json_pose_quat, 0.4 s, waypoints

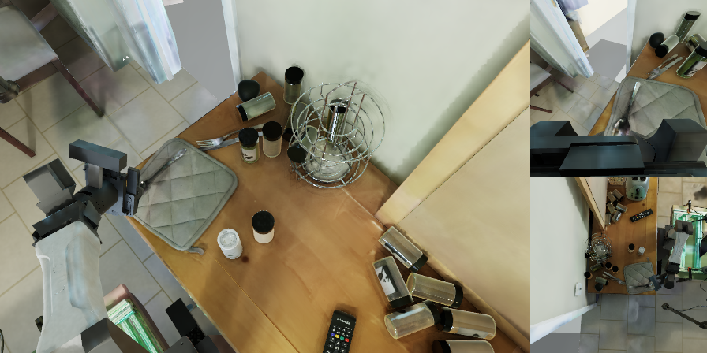R 121 396 44, 61 47 -64, 55 -83 -7, 50. Camera 171 -14 732, 26 32 -91, 77 -64 -1
{"arm": {"position": [0.121, 0.396, 0.044], "rotation": [0.155, -0.870, -0.247, -0.397], "gripper": 0.050}}

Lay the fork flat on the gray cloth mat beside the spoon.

{"arm": {"position": [0.182, 0.393, 0.065], "rotation": [0.100, -0.893, -0.145, -0.414], "gripper": 0.038}}
